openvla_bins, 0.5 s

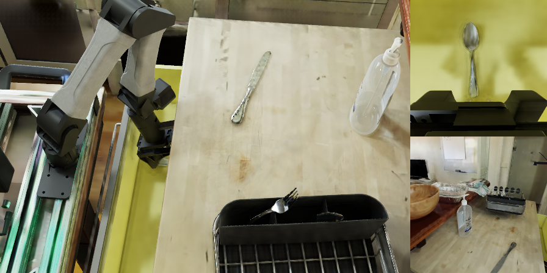R -138 62 1381, 35 66 67, -13 74 -66, 41. Camera 1001, 0 -54 -84

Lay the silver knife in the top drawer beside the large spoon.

122 133 123 101 115 129 139
